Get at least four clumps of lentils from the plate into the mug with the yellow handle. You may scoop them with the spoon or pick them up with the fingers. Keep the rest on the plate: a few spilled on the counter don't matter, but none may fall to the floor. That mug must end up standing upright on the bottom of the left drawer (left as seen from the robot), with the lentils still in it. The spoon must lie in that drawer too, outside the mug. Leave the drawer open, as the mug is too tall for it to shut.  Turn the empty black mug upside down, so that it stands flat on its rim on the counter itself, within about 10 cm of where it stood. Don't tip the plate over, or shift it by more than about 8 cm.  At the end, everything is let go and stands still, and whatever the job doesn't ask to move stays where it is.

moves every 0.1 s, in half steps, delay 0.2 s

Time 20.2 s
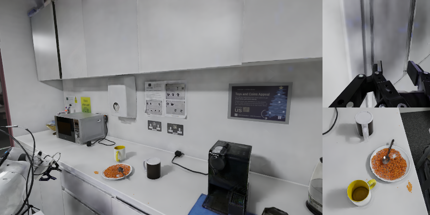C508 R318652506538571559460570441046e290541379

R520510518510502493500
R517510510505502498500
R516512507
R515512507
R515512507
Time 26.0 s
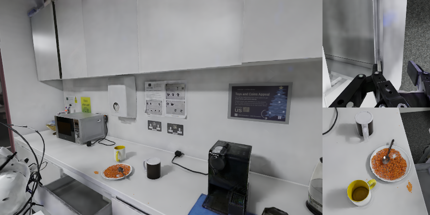C508 R299660480525589537449545427046e305525375

R473480453485500509500
R479466460485500509500
R482460461483500508500
R491468465485498504500
R498476471486498502500
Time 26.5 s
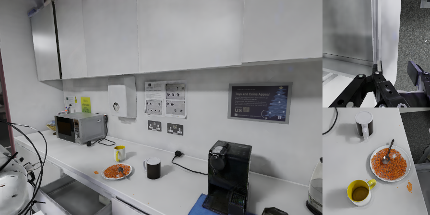C508 R294656473520592533447539424046e311521372

R504490477489496500500
R507498484492496499500
R510502487493494497500
R509504489493494497500
R509502491493494497500
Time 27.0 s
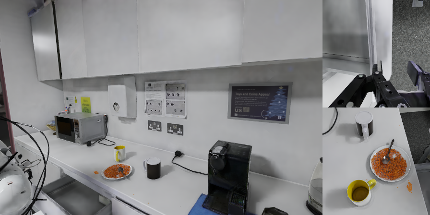C508 R292652471518594530445534424046e317518370

R509502491493494497500
R506502492495496498500
R503502493
R502502496
hold
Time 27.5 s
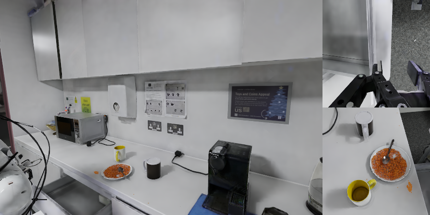C508 R293652470518594528446533422046e318517371

hold
hold
hold
R505490504
R506482505
R527464512500502500500
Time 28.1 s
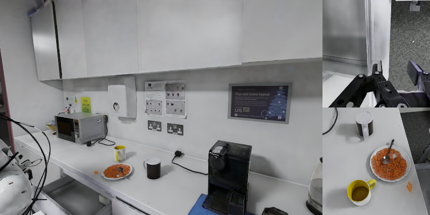C508 R293652469518595527447532422046e319516371

R549450518499504502500
R587438530498506504500
R616434539498508504500
R641434542496510505500
R654434543496512505500
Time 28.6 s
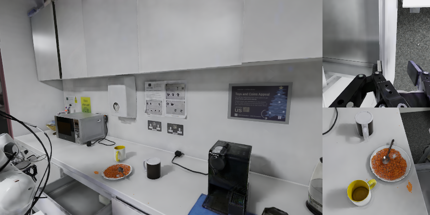C508 R301645472517595525445530422046e324514369

R662434540497514507500
R662436534497514507500
R664442526497514507500
R664446521497514507500
R666450516497514507500
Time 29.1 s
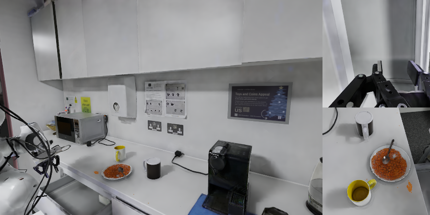C508 R330635480515597518438524426046e331512368

R672452514497514507500
R676456509497516507494
R677458507495516506494
R676462503495514506493
R676466503492514507500
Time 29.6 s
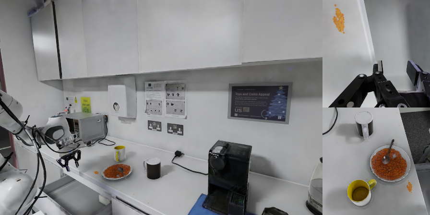C508 R362627482511598514430518431042e335510370

R675472500492514507500
R678478499491516509500
R676482498491516509495
R676484498491516509495
R675486500493514510494
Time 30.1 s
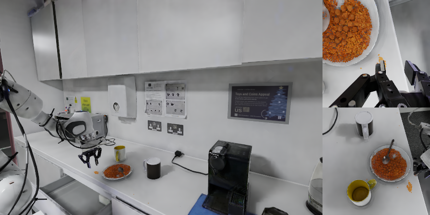C508 R394622479508599508423512438037e341508377

R674486499493514510500
R659488502493514510500
R648490503491514509500
R612494509492512507500
R585494512495508506500
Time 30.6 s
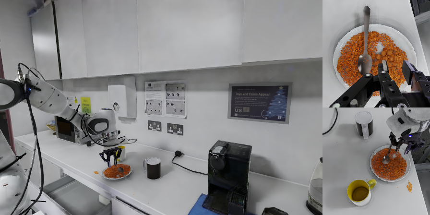C508 R424620475503600503416504445030e354507388

R551494514498504504500
R529492513
R517490510
R512488508
R512488508
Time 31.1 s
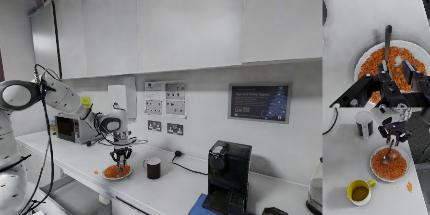C508 R436621476500600500414500449030e363508394

R511490505
R507494503
R504500502
hold
R497504501
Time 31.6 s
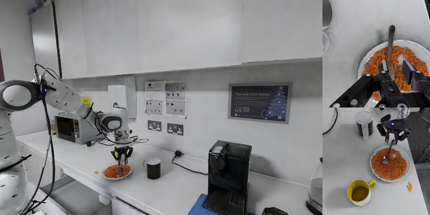C508 R437619476500600501414500449030e363508394

R497502501
hold
hold
hold
hold
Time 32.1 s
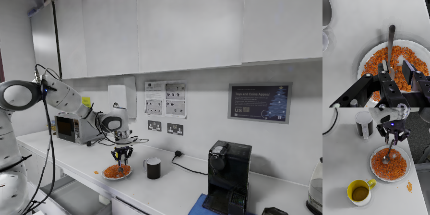C508 R437620476500600500414500449030e363508395

R499506502
R499514502
R498536504
R498556505
R497574507501502498500
R497584507
R495574506
R496562505
R497542503501506498500
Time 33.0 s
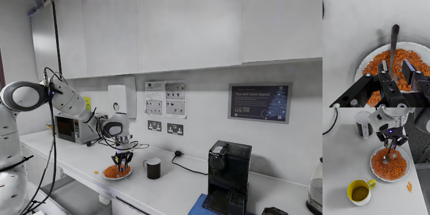C508 R437629477499600500414499448030e367509398

R497528503502506496500
R497518503502506496500
R497512501502506496500
R496508500502506496488
R496508500502506496488
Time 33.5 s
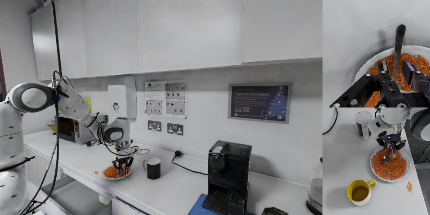C508 R437635478498600499415498448030e370510401

R496508500502506496478
R496508500502506496487
R494496499502504496483
R491484500501502498491
R471460502501498498493
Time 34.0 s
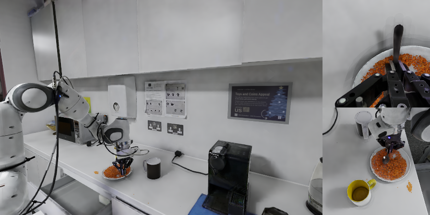C508 R437636478499600500414499449008e370510401

R453438503502496496493
R411422508504492495493
R373414509504490495493
R336426508506488496493
R314442508506486496493
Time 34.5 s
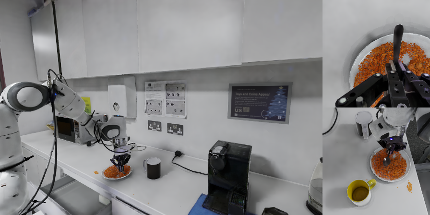C508 R432631481502600501415502447008e365509398

R307462505506486496493
R305476504505488498493
R311490505507490499493
R316498509508490497493
R321508512510490498493
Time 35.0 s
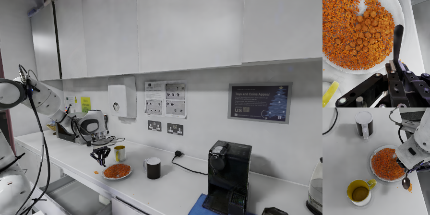C508 R399623486505600504421507439007e350507387

R324516515510490498493
R328530517510490498493
R333540519508492497493
R341556521507492499493
R347570523506492501493
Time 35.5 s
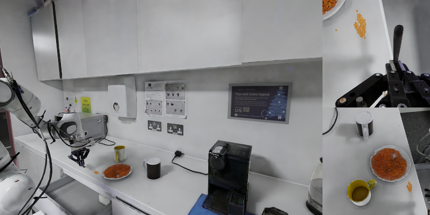C508 R365627490508599509427512433007e343508382

R362588523504492500493
R375600525502492501493
R395604523501494503493
R412604526500496504493
R432600529499498506493
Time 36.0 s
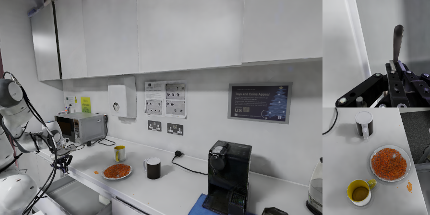C508 R338641492512598514432518429007e343508390

R445600530499500508493
R459606528498500510493
R471616526498502510493
R481618522497504507493
R486618520496504505493
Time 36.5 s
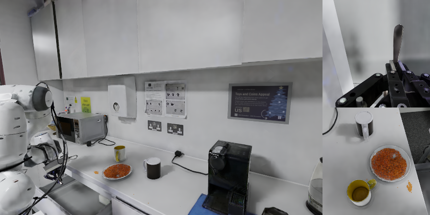C508 R327659494512598516435520426007e355512413

R491602520
R496588523
R500570524
R505556524
R505542522
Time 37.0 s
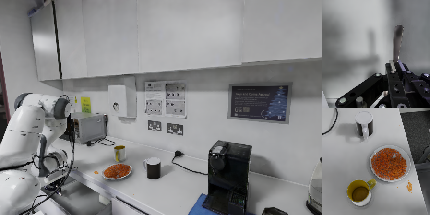C508 R324678493509599513434516426007e362523432

R507532523
R508522521503502497514
R509514519
R509508519503500497511
R510504518
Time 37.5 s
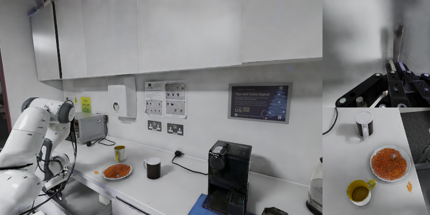C508 R324685494508599513434515427012e363528438

R510502518502500496504
R510502516502502496505
R510502516
R509502513
R507502510
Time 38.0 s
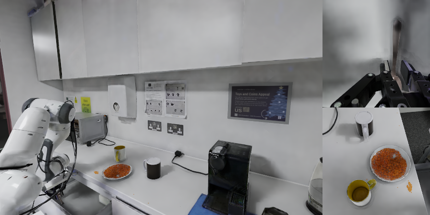C508 R324685495509599514434516427024e363529439

R505502504
hold
hold
hold
hold
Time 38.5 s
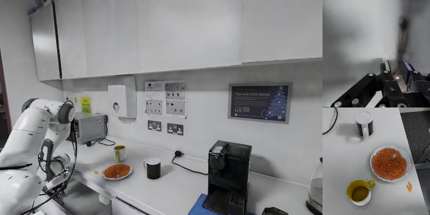C508 R325685497509599514434517427024e362529439

hold
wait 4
R498490499
R498484499
R498454499
R500424500
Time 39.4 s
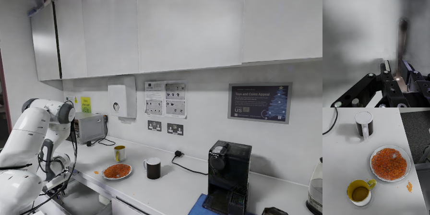C508 R325686496510599514433517428024e362529439

R505382498
R515352491502494496500
R527340484502496496500
R538342478502496495500
R552354473503500493500
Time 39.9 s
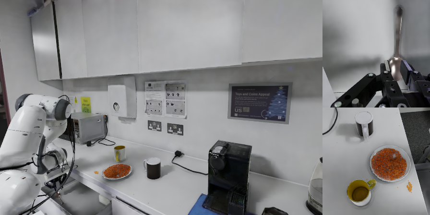C508 R321672499507599513430514429024e361522430

R561366472502504490500
R579370476502510490500
R592368480501514492500
R615366484502522495507
R634366486502528495507
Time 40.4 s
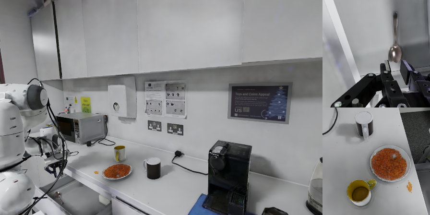C508 R325647498505599510426511434024e351510405

R655382487501534498512
R668400488500538500507
R678430490498542504514
R683454493498542505509
R686478496496544509514
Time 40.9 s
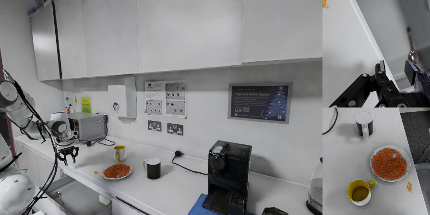C508 R349625497508599509413511453039e341508385

R688494497496542509508
R686504501494542508513
R685512504494542508507
R684516506492542507511
R683518508492544507505
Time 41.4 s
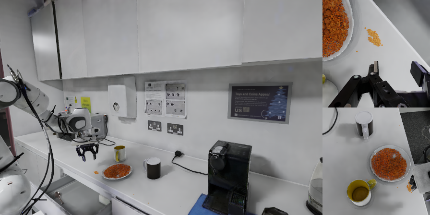C508 R382621495505600506402506481059e345507388

R668518508492540507508
R654516508492538507500
R619514508494528504500
R591510508495522502500
R557506506496512500500
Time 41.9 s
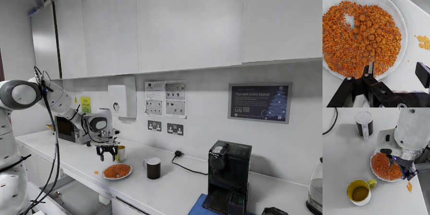C508 R411623495500600502400500507070e358508397

R536502503496506498500
R525500498
R522498495
R521500492
R521500492
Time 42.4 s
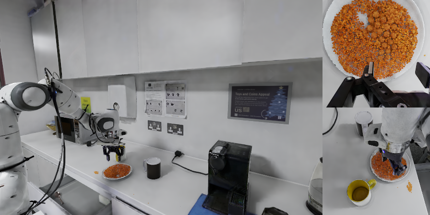C508 R418624497498600502401498514070e364509401

R520500494
R515502496
R507502499
hold
hold
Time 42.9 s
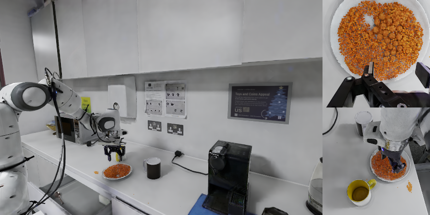C508 R420624495500600500401500514070e365509401

hold
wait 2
R497506501500500500495
R497512501500502500495
R496528498500504500483
R496544498500504500487
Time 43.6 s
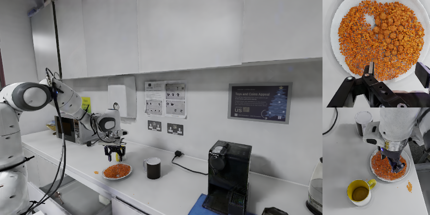C508 R420625496500600500401500514067e365509402

R496554498500504500478
R496560500503504499487
R496552500503504497485
R496542500503502497494
R497532501
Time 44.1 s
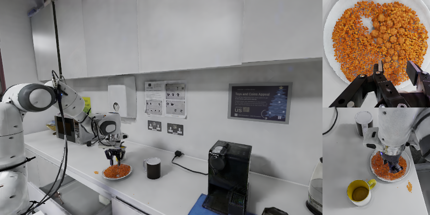C508 R420631495499600498401499517041e368510404

R497524501
R497520501
R497518501
R496514500
R496512500
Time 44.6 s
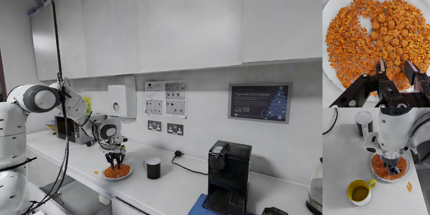C508 R420636495499600498401499517037e370511406

R496510500
R496508498
R498506499505500498493
R498506499505500498493
R496506498503500497486
R494506495503500499492
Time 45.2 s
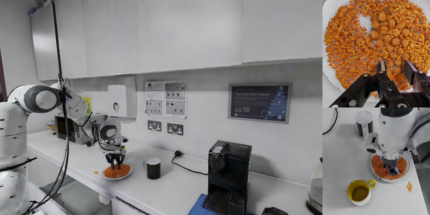C508 R420637496499600499401499517033e371511406

R493506492500500500486
R493506492500500500492
R493506492499502502485
R494506493499502502486
R494502493499502502481
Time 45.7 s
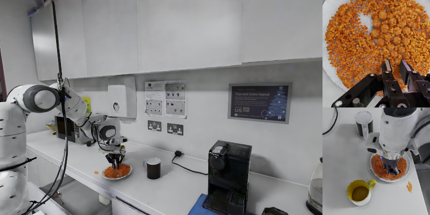C508 R420636496501600501401501517021e370511406

R494500493499500502481
R495480498499502502480
R495462502
R495426515499506502490
R498390530499508502490
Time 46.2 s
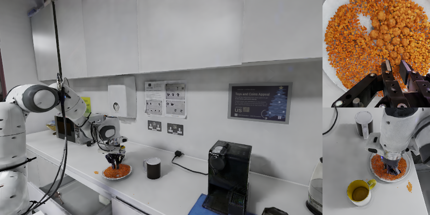C508 R420636496501600501402501517020e369511405

R499358556499512502490
R500340577501514503490
R498356602501518503490
R497376619500520504490
R496420636500522504490
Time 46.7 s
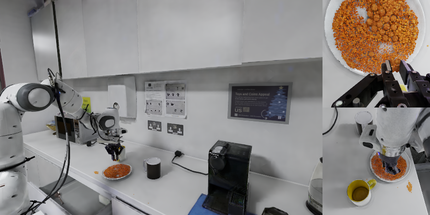C508 R419621502502600500403502523020e367510404

R501456649498522504490
R509492646498522505490
R515510638498520505490
R520512612498516505490
R521506584497512503490
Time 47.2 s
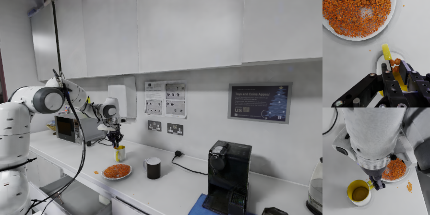C508 R415609523502600501406501535020e372514412

R522492554497508501490
R520482533
R520476518
R519474511
R518476508
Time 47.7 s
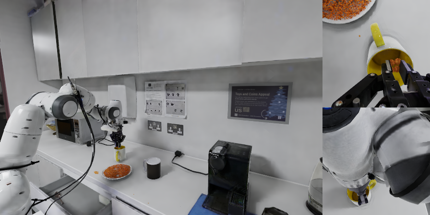C508 R415614535500600501409499541020e379520422

R518478508
R516480509
R511486509
R507492508
R503498503
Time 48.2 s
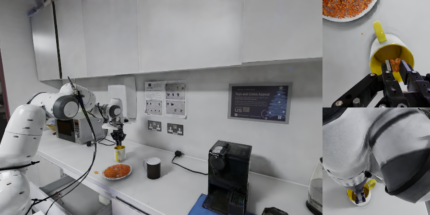C508 R416611535500600500409500541020e379521423

hold
hold
hold
hold
hold
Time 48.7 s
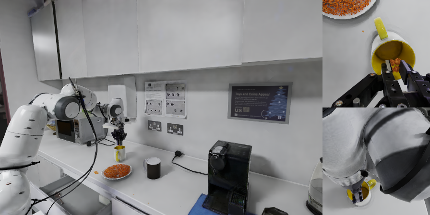C508 R417611536500600500409500541020e380522424

hold
R499506497
R499512497
R500528500
R500544500
R499556502
R499562506
R499552506
R499540506
R500524504503500499514
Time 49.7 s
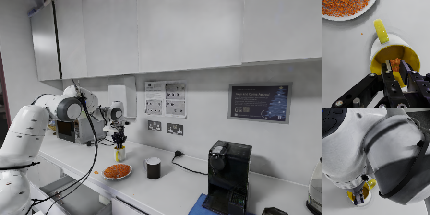C508 R417618536499600499409500541020e381523425

R501512503503500499510
R501494503503500497511
R500480504503500497510
R490460508
R477442512
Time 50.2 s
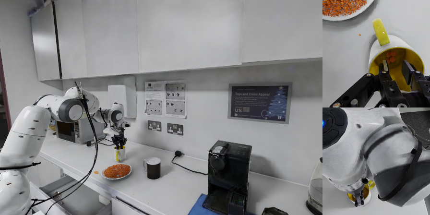C508 R417621536499600498409500541030e382524426

R461436513
R449438516
R452456514
R460472511
R476488505
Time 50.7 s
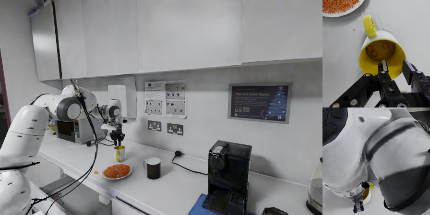C508 R412613540500600500409500541031e380523426

R489494500
R497496497
R499496497
R499496497
R499496497
R499496497
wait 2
